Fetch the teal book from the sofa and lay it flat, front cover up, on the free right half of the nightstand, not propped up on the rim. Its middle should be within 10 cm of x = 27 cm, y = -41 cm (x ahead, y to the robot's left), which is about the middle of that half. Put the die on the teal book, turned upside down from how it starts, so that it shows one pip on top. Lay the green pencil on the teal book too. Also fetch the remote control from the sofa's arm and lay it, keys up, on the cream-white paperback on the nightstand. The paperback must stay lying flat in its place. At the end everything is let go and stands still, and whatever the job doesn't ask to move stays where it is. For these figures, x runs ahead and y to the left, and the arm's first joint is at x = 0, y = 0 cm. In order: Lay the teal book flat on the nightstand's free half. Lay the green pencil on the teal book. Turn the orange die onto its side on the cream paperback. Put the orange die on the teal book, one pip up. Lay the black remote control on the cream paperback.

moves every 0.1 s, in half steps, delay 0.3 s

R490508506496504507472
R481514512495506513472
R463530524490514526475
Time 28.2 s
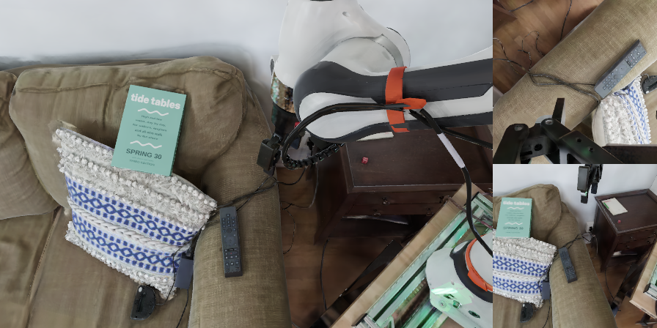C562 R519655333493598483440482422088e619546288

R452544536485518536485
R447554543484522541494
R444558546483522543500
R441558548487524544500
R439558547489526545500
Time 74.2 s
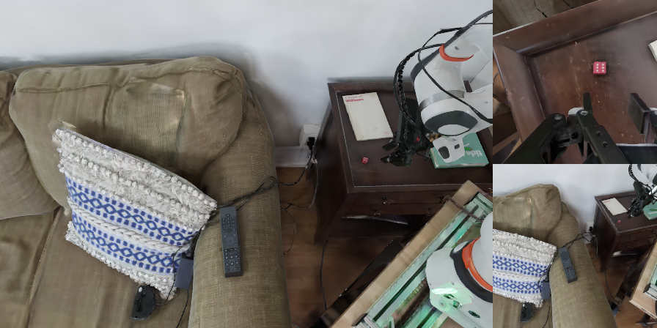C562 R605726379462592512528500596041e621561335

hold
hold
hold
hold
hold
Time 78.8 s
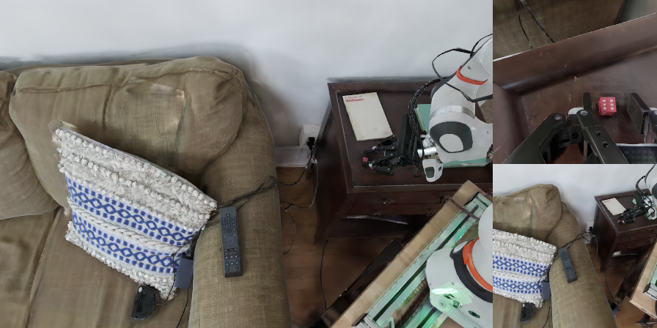C562 R594738381433571522530500595041e630577351

hold
R500500500500502502460
R500500500500502502460
R500500500500500502462
R500498500500500502472
R500484502499500494481
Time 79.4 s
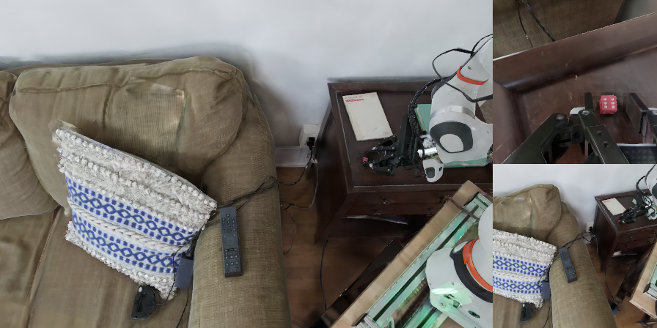C562 R595738381433571522531500595029e630577351

R501470504501498486486
R505468515501494471486
R505468524501492459486
R501472531499490452490
R498478534499488451490
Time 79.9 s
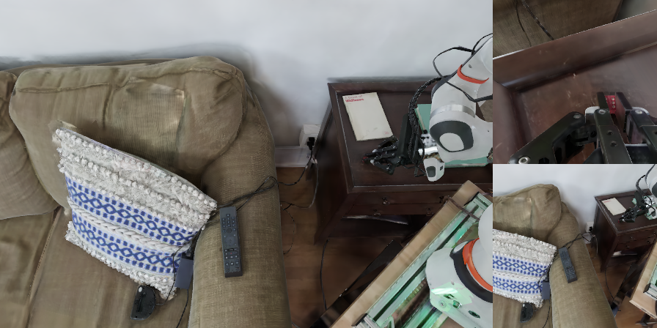C562 R596737382437574522531498595014e628575349

R499484539500488449490
R502492544500490449490
R506498545500490449490
R508502545498490450490
R508506545496488450490
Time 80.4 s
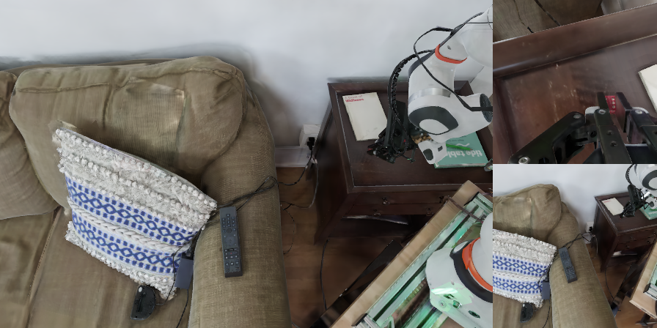C562 R599732388462591518523490597014e618569343

R508514543496488456490
R502520535496490464490
R501526529496490466490e386528485
R503524515495490470490
R505520515492488463490
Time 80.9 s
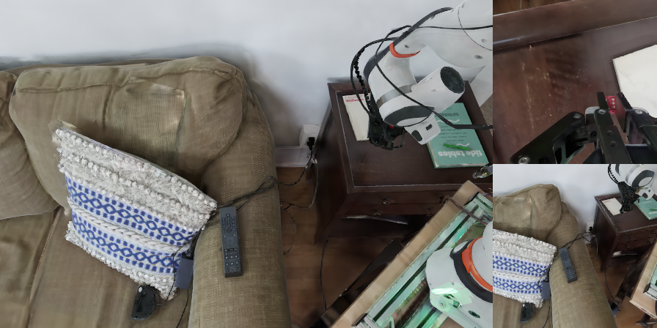C562 R601730396489598516515486598014e607570341

R506516520491486459490
R513516530489486452490
R518516537488484446490
R522516546489484442490
R525518557490484438490
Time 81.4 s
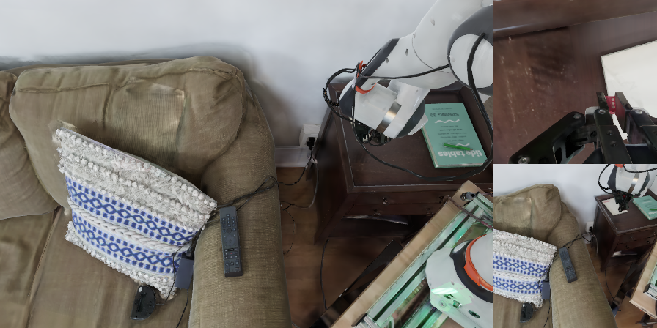C562 R602731399508599512508487599014e587575334

R529518567490482438490
R531516569492482438490
R529514569492482440490
R524510561493484451490
R517512551495486462490
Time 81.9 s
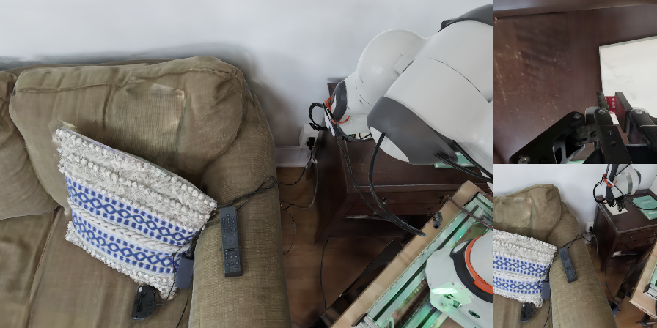C562 R604732403536593505500494600014e564588322

R511514540497488470490
R509514531496490474490
R506514526495490476490
R502512525497490479490
R501508523496490481490
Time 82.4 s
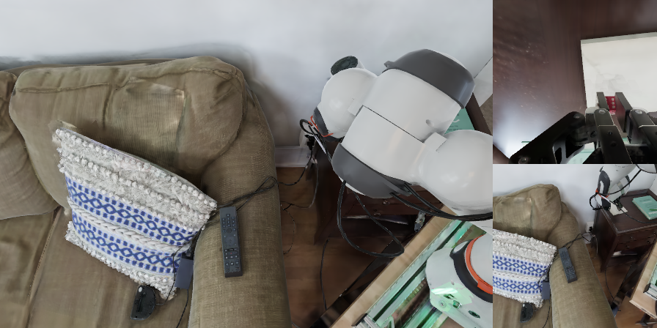C562 R607736408552585504495498600014e555602319

R499504520497490485490
R498498518497490487490
R498498518498492489490
R498498518498492489490
R498498518498492489490
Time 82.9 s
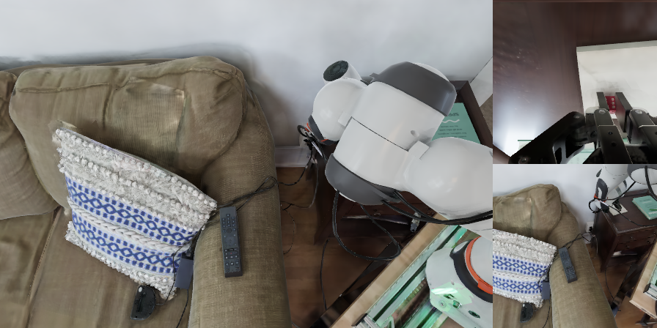C562 R607738409556583504494499600014e554607319

R499498514498492489490
R500498510500494492490
R501498504
hold
hold
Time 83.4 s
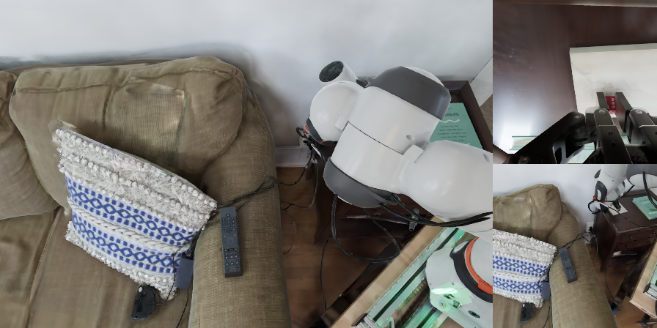C562 R607738411560580505491500600014e553609318

hold
hold
R499498498
R499500496
R497500495
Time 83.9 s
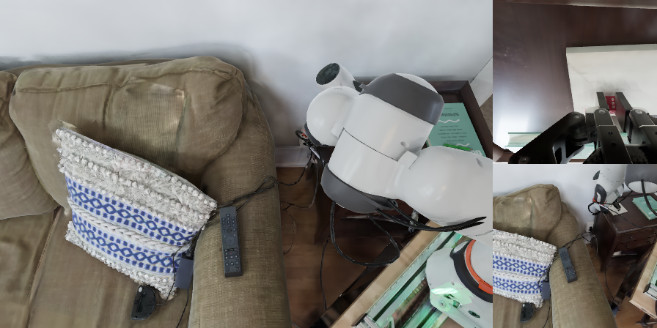C562 R607737411561579506490500599014e552611317

R497500495
R497500495
R497500495497502503526
R497498495497502503526
R497498497497502503526
R499498498500500502517
R500498500499500514508
R502498499496500524500
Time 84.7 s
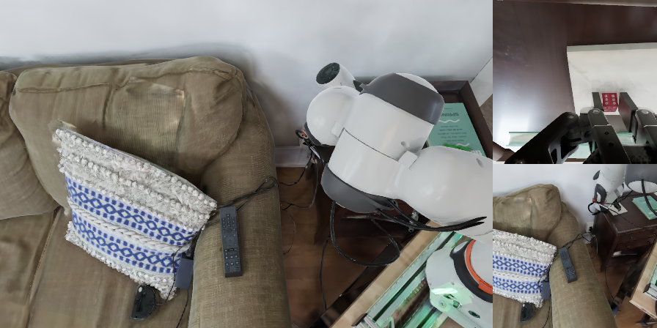C562 R607737411561579506490500600032e552610318

R502496500495500540500
R498494501496500552500
R496490501496500561500
R492486500497500565500
R488482497497498565500
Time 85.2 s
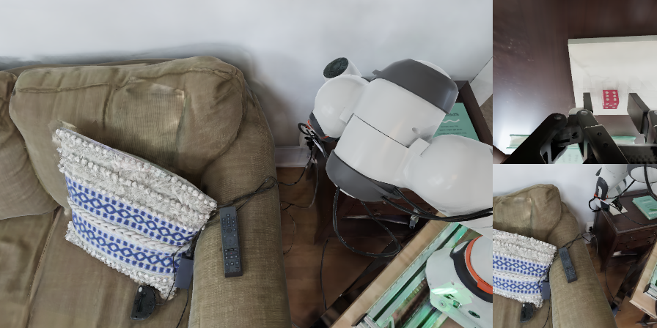C562 R608737411552585503491501600040e558603323

R486480497499498566500
R489480495499498564500
R491484494500500560500
R496492493499500557500
R496500491499500555500
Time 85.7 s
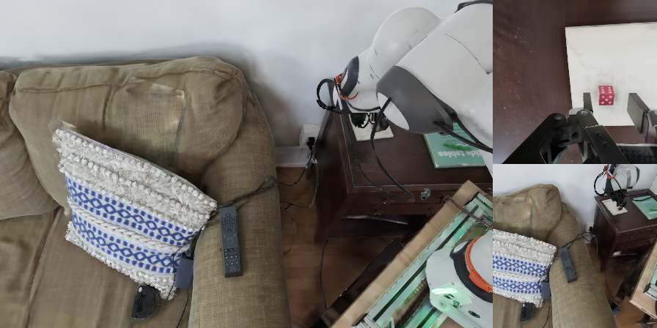C562 R608735412520598499491502600040e576586337

R497510487497500557500
R495516486495500556500
R494520490495500556500
R493522496495502556500
R490526498495502556500
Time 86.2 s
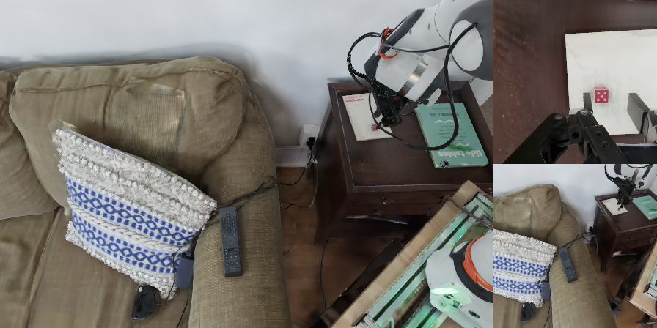C562 R608732412480598497490501599040e602576346

R490532500495502556500
R492544500495502546500
R492554500496504534500
R489560502497504522500
R484556500499504514500
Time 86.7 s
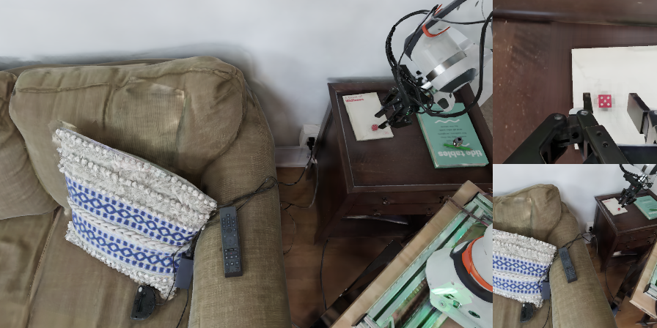C562 R608729411448585494489500599040e617577351

R482548500498504508500
R484542498499504506500
R488538497
R493536496
R497536495
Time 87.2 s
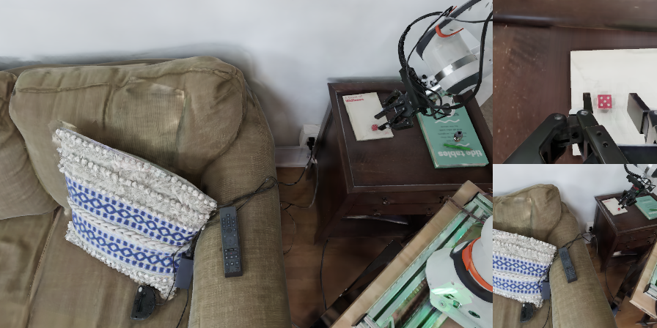C562 R608732412442581493488500599040e622582354

R499528496
R500516498
hold
R499494504
R500490502
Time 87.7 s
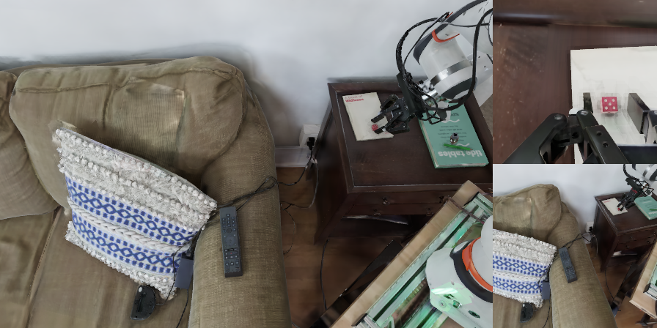C562 R607738411440580494490501600040e622584356

R500490500
R500492498
R501492496
R499492496
R499492496
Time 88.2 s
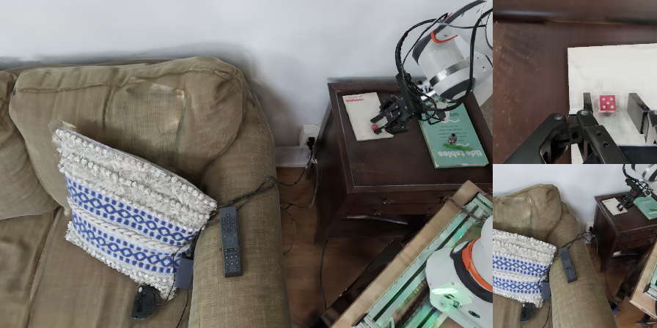C562 R607738412440580494490500600040e622585357

R499494496
R499496494
R500498492
R500498492
R501500496
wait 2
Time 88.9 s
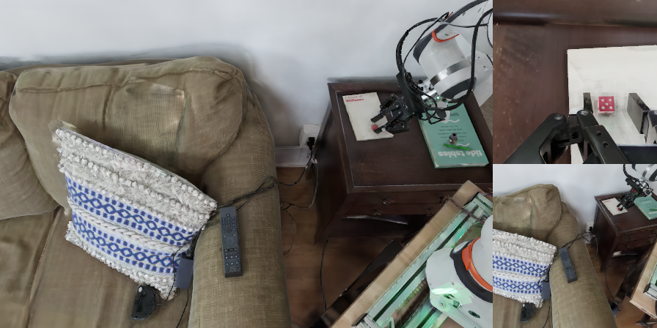C562 R607737412440580494491500600040e622585357

hold
R502500500500500498460
R502500500500500498460
R502500500500500498463
R502500500500500498473
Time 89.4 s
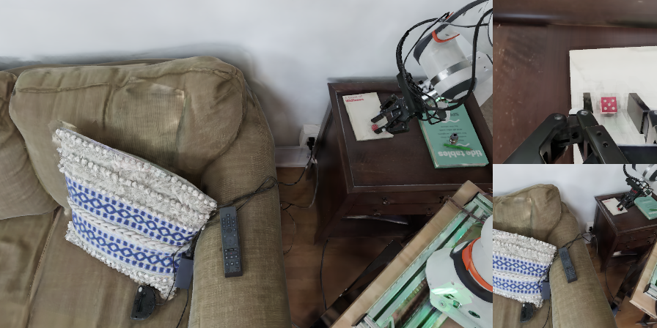C562 R607737411440579494491500600038e622584356

R504476499500500492482
R506452499501500486486
R530450497503498470486
R549454493502498455486
R564468489503498445490
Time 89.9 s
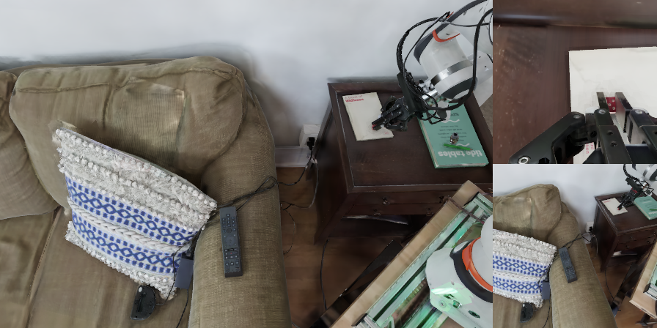C562 R607735412440580495491499600014e621582355

R569478486504498441490
R574488485504498441490
R577492486504498439490
R581492488504498439490
R582492493504498439490
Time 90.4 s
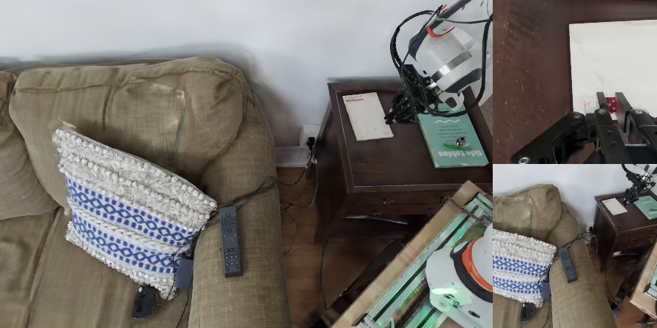C562 R618729412466594498490499600014e615575348

R581492497506498440490
R581492499506498440490
R582498501506498440490
R585502504507498438490
R588506509507498436490
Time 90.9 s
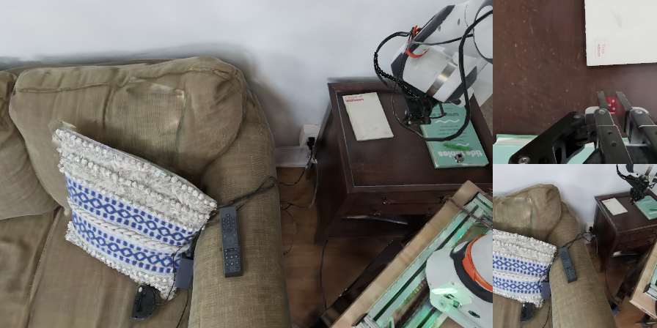C562 R632728409500600500490500600014e602574344

R591506515508496434490
R592504520508494432490
R592502526510494432490
R571498529509492445490
R566494534510492449490
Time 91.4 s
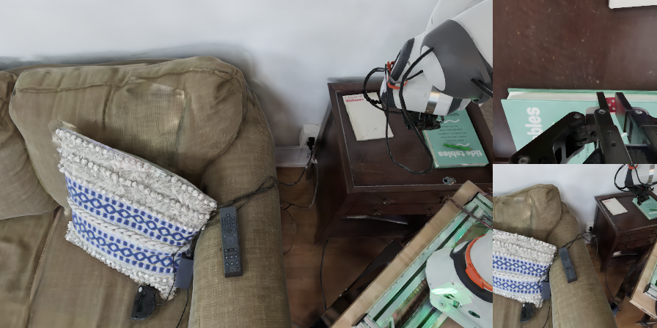C562 R645728405532595501492502600014e585582341

R557490538509490455490
R553486544508490457490
R543486545509490463490
R530492548507490469490
R517498547506490475490
